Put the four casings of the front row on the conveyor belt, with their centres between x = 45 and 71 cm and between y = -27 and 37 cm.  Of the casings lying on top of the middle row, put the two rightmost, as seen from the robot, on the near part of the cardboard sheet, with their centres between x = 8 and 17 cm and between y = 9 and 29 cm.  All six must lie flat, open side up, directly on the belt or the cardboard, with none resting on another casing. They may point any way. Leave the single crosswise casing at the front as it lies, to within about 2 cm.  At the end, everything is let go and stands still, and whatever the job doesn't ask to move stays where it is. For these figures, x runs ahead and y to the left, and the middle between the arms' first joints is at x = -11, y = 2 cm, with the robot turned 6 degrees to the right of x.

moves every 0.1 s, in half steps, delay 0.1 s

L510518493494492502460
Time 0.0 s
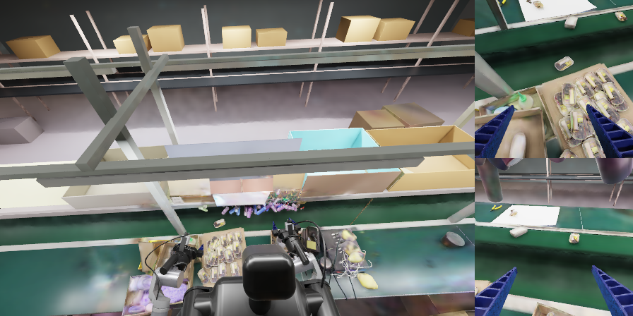C546 R560777383480526594598498521104e590769254 L427780350517560578598500479103e415752234

L521538483486486503460
L550568471476476501469
L562592459466464502488
L569604452464456496500
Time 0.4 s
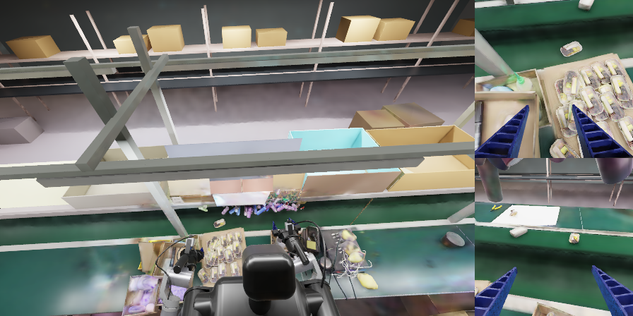C546 R560777383480526594598498521104e590769254 L431792345502572570600501496061e422758236

L561608449466450494500
L529604444474442493500
L503592444482436491500
L476580431490438495500e536494468
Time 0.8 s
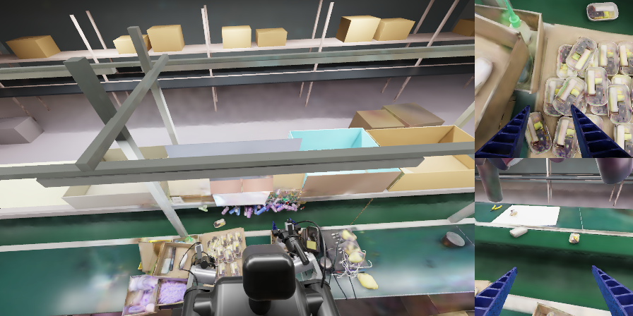C546 R560777383480526594598498521104e590769254 L438813335480584550593500537059e441769240

L466568424496442498500e511482455
L478546433496468500500
L501528448498488500500
L503510474e483486479
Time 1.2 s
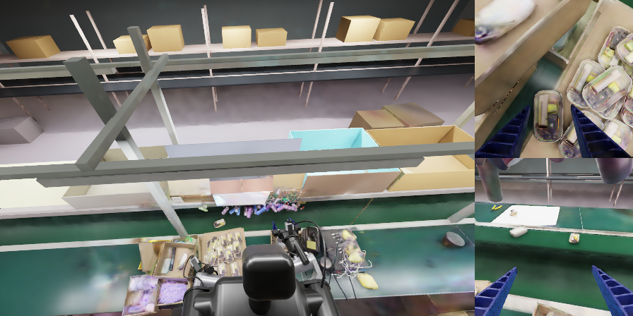C546 R560777383480526594598498521104e590769254 L433825321467586539576500565059e446767233

L503504490e476494497
hold
hold
hold
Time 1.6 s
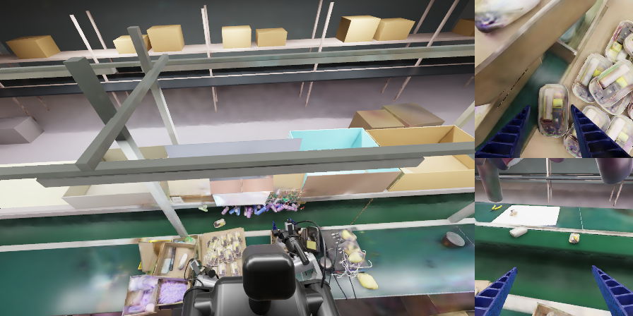C546 R560777383480526594598498521104e590769254 L433826319466586538575500566059e444765229

hold
L508504500512506509500
L512510497521512517500
L515530483515512515500e486468461
L511536485511508511500e477480479
L506532492506506506500
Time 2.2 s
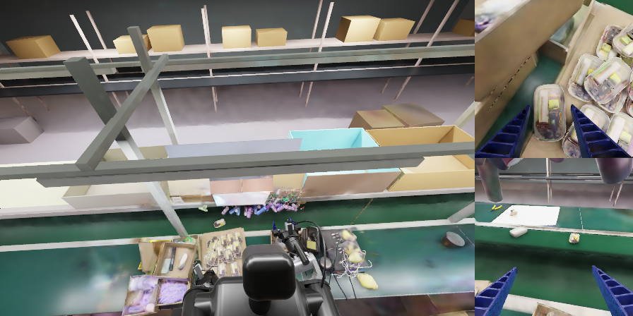C546 R560777383480526594598498521104e590769254 L435828319461576552579499561059e444760223

L504530492
L498522496
L498516498e481504513
L498508500e481504511
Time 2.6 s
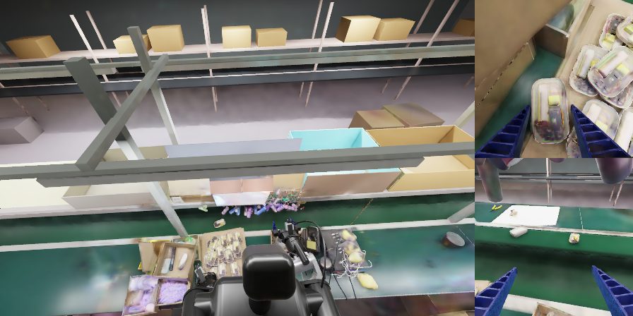C546 R560777383480526594598498521104e590769254 L436833318461575553580499560059e442760223

hold
hold
hold
L500500500498500502474
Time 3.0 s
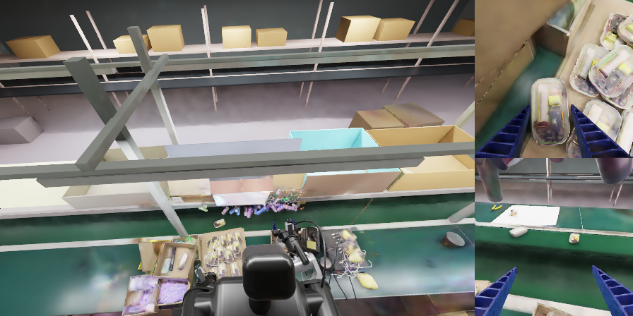C546 R560777383480526594598498521104e590769254 L436833318461575553580499560059e440760224

L498500498500500502474
L500500500500500500483
L498502496498500500483
L498500500500500500483
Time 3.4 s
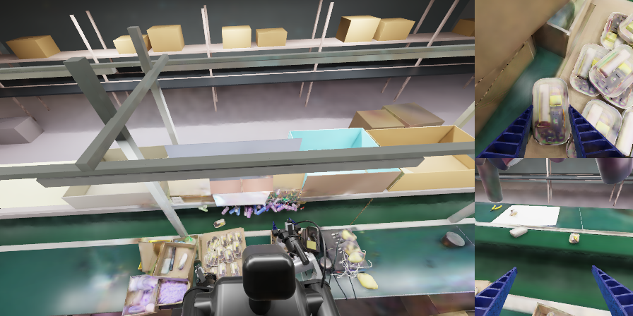C546 R560777383480526594598498521104e590769254 L436834318461575553580500560051e440760224

hold
hold
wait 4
L500480498
L502460500
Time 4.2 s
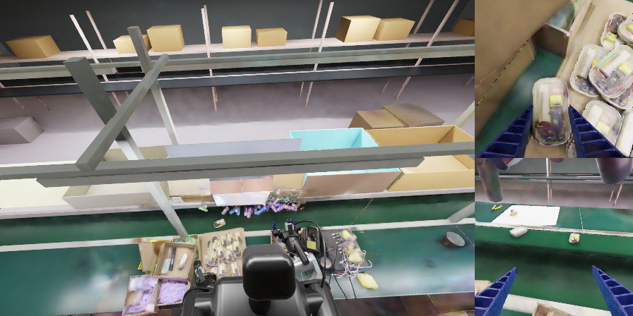C546 R560777383480526594598498521104e590769254 L435833318461575553580500560051e440760224

L520454531500508500490
L537458556500514500490
L555472591504522498490
L570488610504528498490e487548595
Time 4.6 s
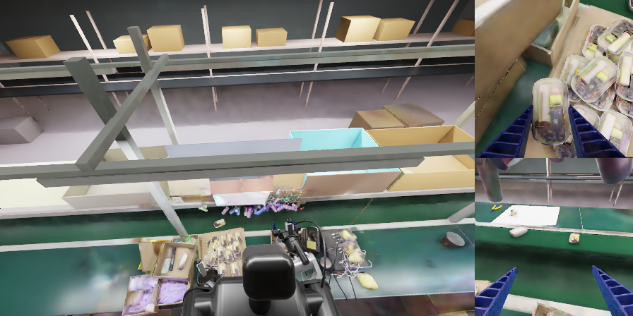C546 R560777383480526594598498521104e590769254 L440826325464576555584501554051e439763229

L574496616502530500490e488546611
L574496616502530500490
L572496616502530500490
L572496616502530500490
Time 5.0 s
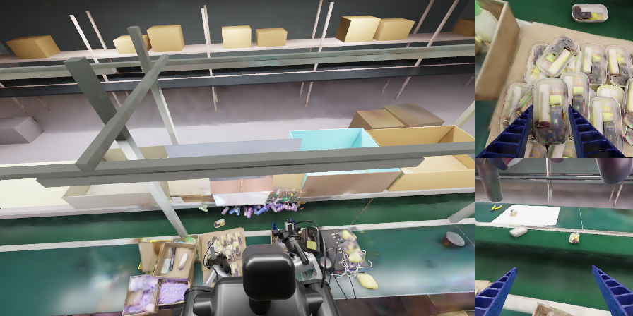C546 R560777383480526594598498521104e590769254 L455825348477576561594500535051e438771250

L572496616502528500490
L572496616502528500490e501498620
L572496616502530500490e501488620
L568494616502530502490
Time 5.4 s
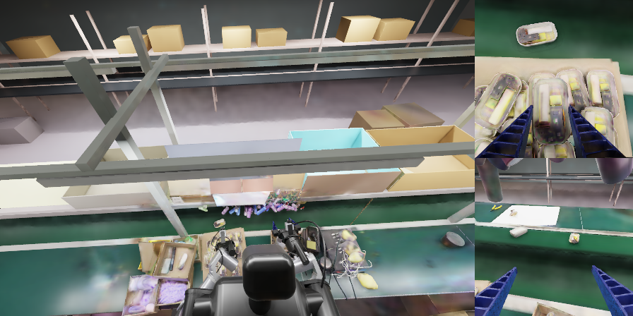C546 R560777383480526594598498521104e590769254 L470825371491576565599499514051e440773273

L570496614500530500490
L572494614502530500490
L568496616502528502490
L570500612500528502490e540440612
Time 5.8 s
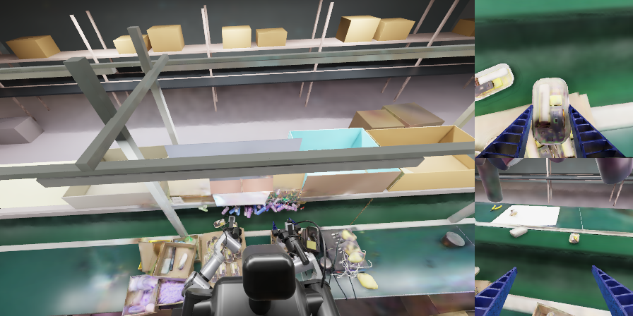C546 R560777383480526594598498521104e590769254 L485825394506575566600499492051e445767295

L551518587500520502490e539444588
L530536564502514502490
L516548527500508502490
L503544510
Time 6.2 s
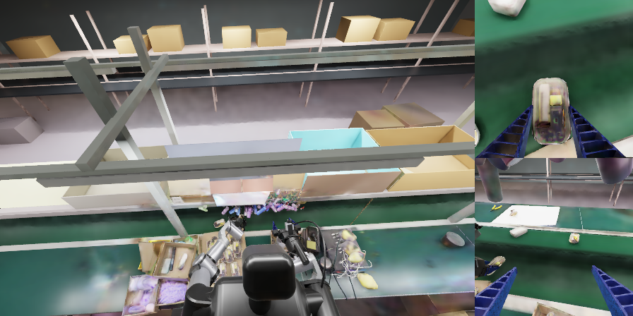C546 R560777383480526594598498521104e590769254 L494830410515575565598499478051e453758311

L502532502
L502518502
L504506502e501490510
L504504498e498492508
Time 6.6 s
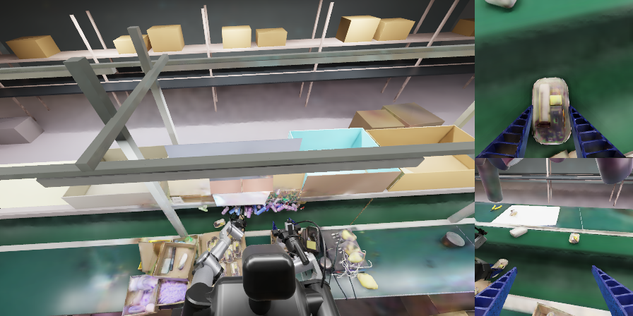C546 R560777383480526594598498521104e590769254 L495835412515575565598500478051e457756313

L502504498
L502504498
L502504496
L502502496
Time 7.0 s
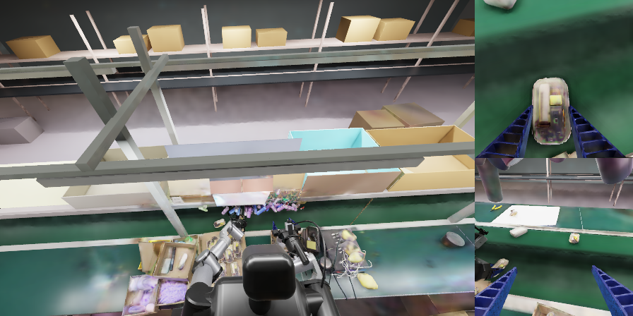C546 R560777383480526594598498521104e590769254 L495835412515575565597500478051e457755314

L502502496
L502504496
L500502498498500500514
L500502498498500500510
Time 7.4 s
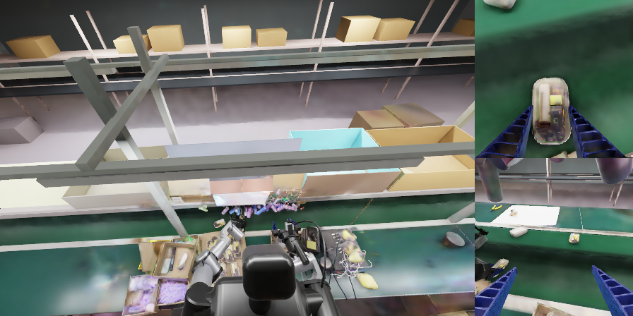C546 R560777383480526594598498521104e590769254 L495835412515575565597500478052e456755314

L500480500500500500507
L504456502
L493446484
L484446463e425512476
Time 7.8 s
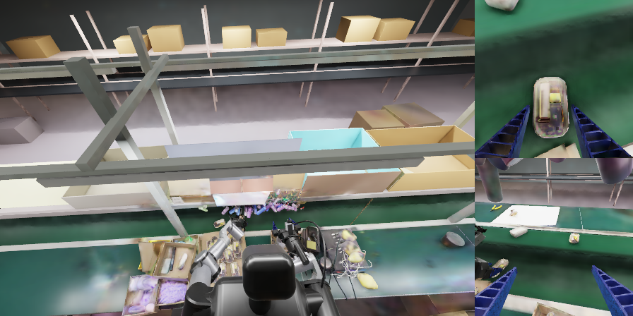C546 R560777383480526594598498521104e590769254 L495831410514576564598500478060e452756312

L466468424e407524449
L462484394
L457498377
L457494381
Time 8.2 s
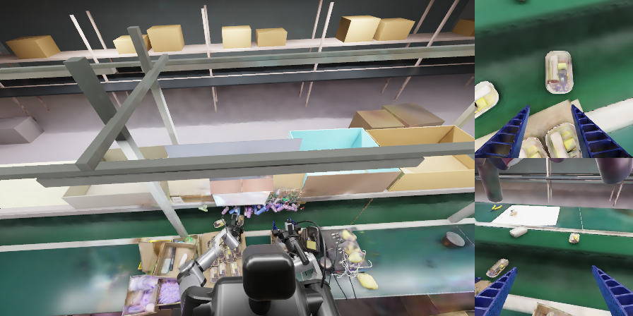C546 R560777383480526594598498521104e590769254 L486826393514576564598501478060e435761300

L455496381
L453496379
L453496379e444498385
L453498379500498500500e453490381
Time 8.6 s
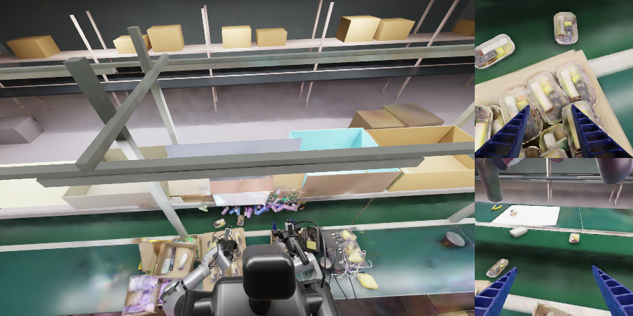C546 R560777383480526594598498521104e590769254 L476826368514575564598500478060e420762280

L451498381
L451496381
L451498379
L451498379
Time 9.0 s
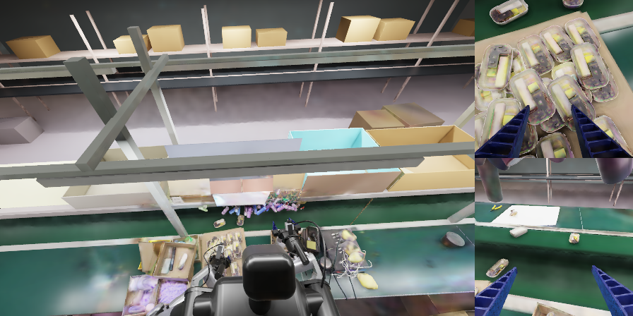C546 R560777383480526594598498521104e590769254 L465826343513575565598501479060e410756256

L454504387e482432387
L456510395e496434396
L466512426
L477512453
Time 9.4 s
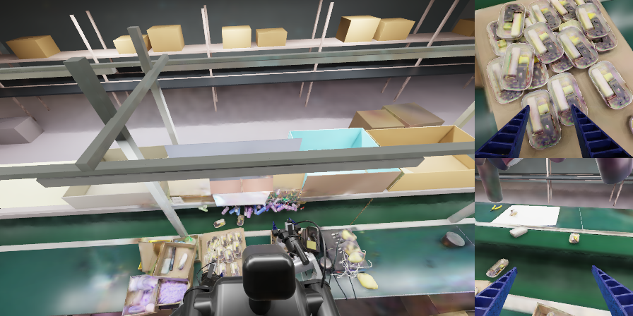C546 R560777383480526594598498521104e590769254 L457827321514575565598500479060e407744235

L489504483
L492502494
L496498504
L498498504
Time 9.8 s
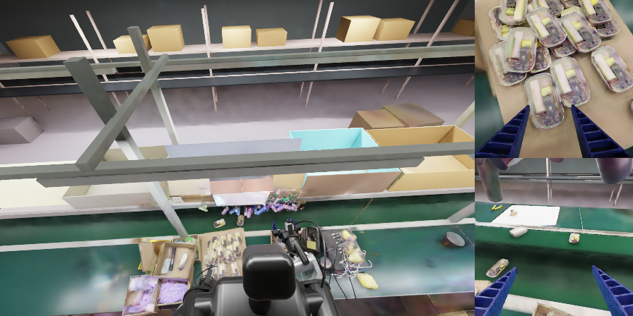C546 R560777383480526594598498521104e590769254 L455828317514575564598500479060e407740231

L498498504
L498498504
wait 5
L495508490500492498500
L487516477500484498500
L489526477498488500500
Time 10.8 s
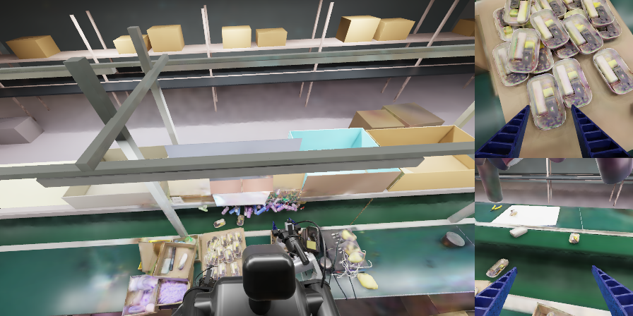C546 R560777383480526594598498521104e590769254 L454829316512575565598500482060e408741230

L495526490
L498520498
L500516500
L502510500
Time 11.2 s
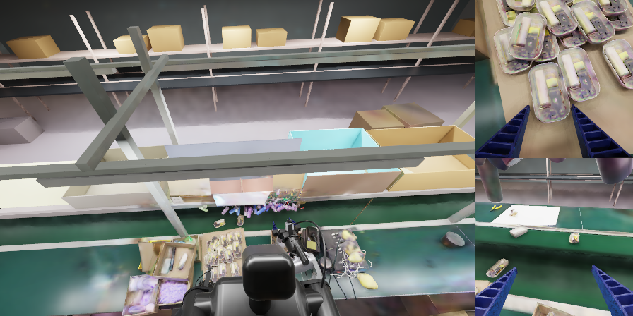C546 R560777383480526594598498521104e590769254 L453833314510575565599500486060e411742227

L500504498
hold
hold
hold
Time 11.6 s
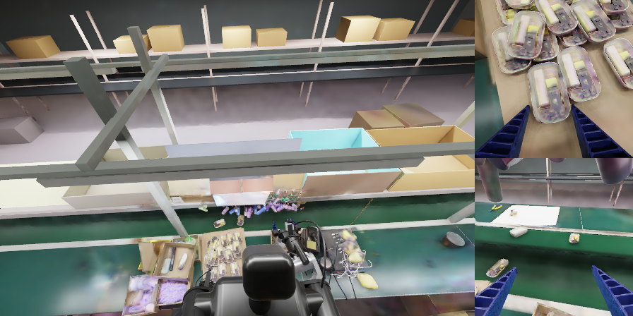C546 R560777383480526594598498521104e590769254 L453834315510575565599500486060e412743227

L500500498500500500473
L502500498500500500473
L502500498500500500484
L502500500500500500484
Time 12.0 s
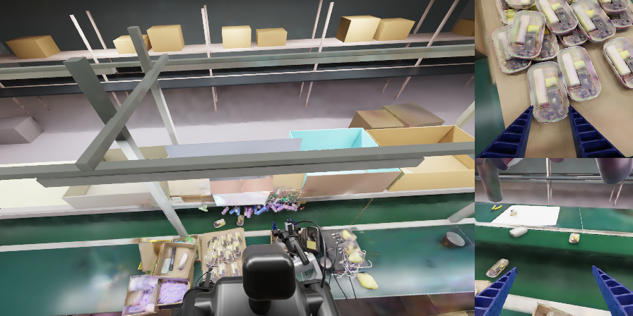C546 R560777383480526594598498521104e590769254 L453834314510575565599500486050e412742227

L502500500500500500484
hold
L500480496
L500462492
L497454514
L494456536500498500490
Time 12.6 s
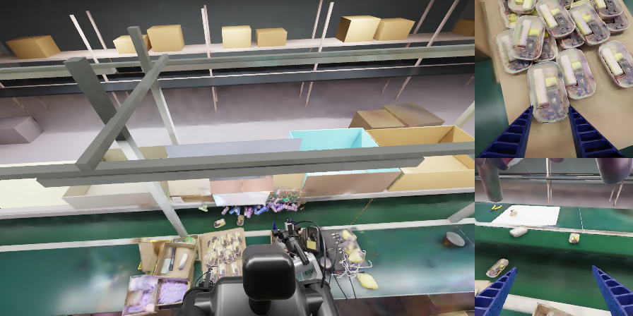C546 R560777383480526594598498521104e590769254 L453829313509576565599499486050e410741227

L491468584502494502490
L491486616502492500490
L490490636504492500490
L486494635504492502490e513562595
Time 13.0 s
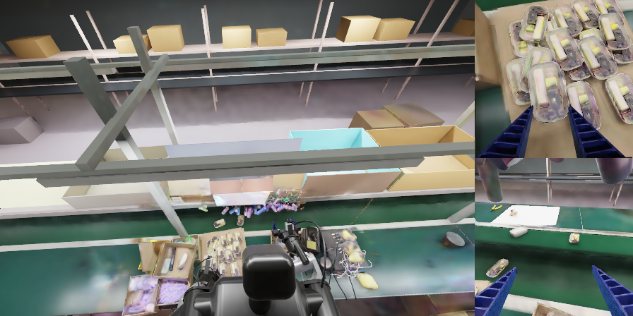C546 R560777383480526594598498521104e590769254 L451825330506576564600499491050e407747240

L486494635504492500490e521556593
L484494633502490500490
L482494633502490502490
L486494635504490502490
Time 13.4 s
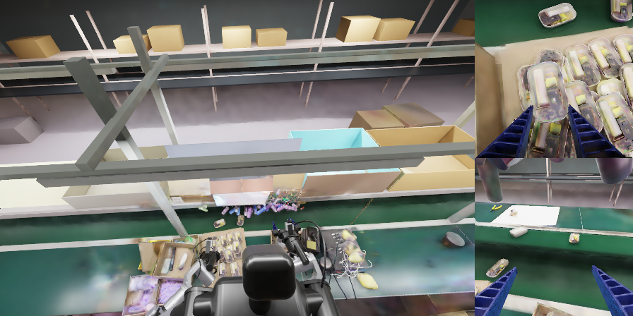C546 R560777383480526594598498521104e590769254 L449825356502576565600499498050e410757260

L484496633502490502490
L485496631500490500490
L482496633502488500490e550508603
L485496631502488500490e558500601
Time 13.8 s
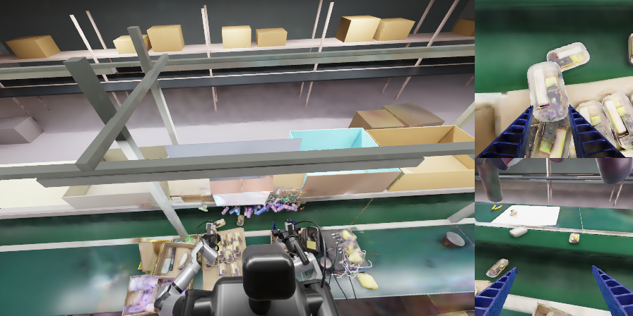C546 R560777383480526594598498521104e590769254 L446825383497575565600500505050e417760282

L487500627500490500490
L483500627500490500490
L487522593500492500490
L489542559500494500490
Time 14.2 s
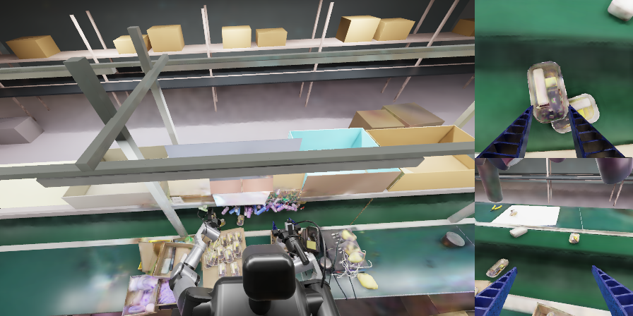C546 R560777383480526594598498521104e590769254 L444826409493575566599499512050e429758302

L491552524
L494542508
L498530502
L498518502
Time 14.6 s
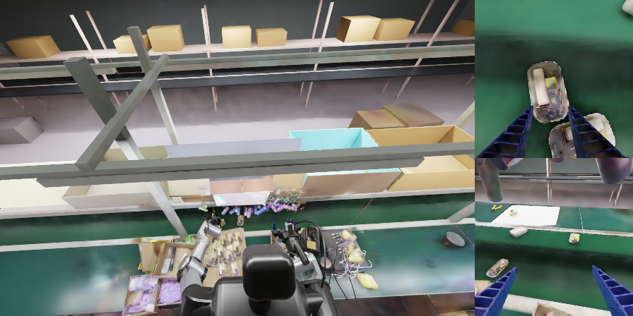C546 R560777383480526594598498521104e590769254 L443835414492575565599499514050e437756309

L498506504
hold
hold
hold
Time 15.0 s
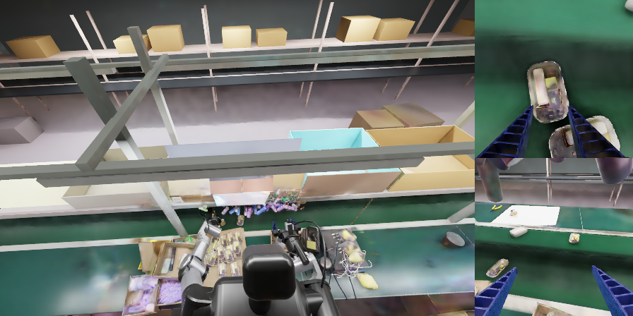C546 R560777383480526594598498521104e590769254 L443836415491575566599499514050e439755310

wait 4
L500502498500500502514
L500500498500500502510
L500480498500500500506
L502456502
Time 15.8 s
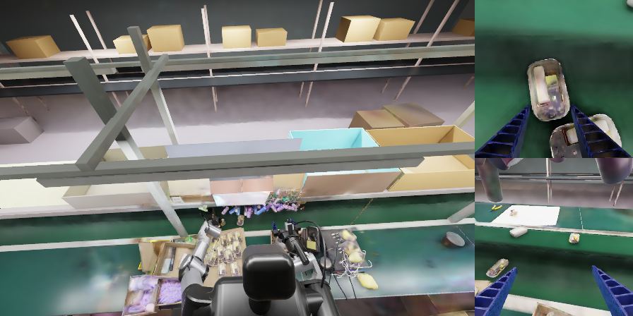C546 R560777383480526594598498521104e590769254 L442836414491576565599500513059e438756310

L505444484
L514446461500500498500
L525466419498502500500
L532482392498504500500
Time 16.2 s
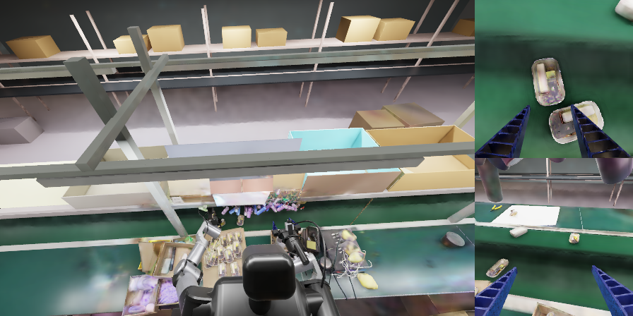C546 R560777383480526594598498521104e590769254 L444827407491576564599500514059e431758302

L537496374
L535496374498504498500
L537496372
L535494374498502500500e496522400
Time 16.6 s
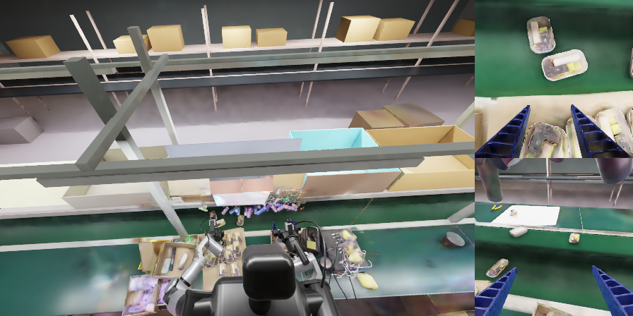C546 R560777383480526594598498521104e590769254 L451826382493578562599500512059e423764284

L537496370496504500500e502518398
L537496372496504498500
L535496372496502498500
L533496372496502498500
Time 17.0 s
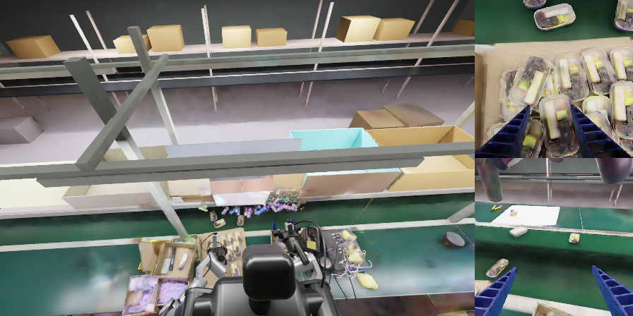C546 R560777383480526594598498521104e590769254 L457826355494580560600500510059e422766263

L533500378
L531504386496502500500e518484403
L523508419e518488429
L517510451
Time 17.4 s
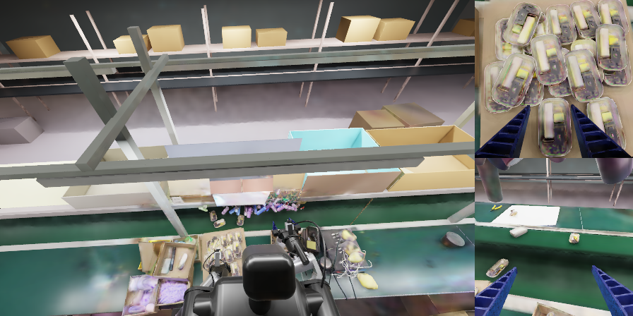C546 R560777383480526594598498521104e590769254 L463827331495581558600501508059e424764245

L505504480
L502500494
L498496504
L498496504
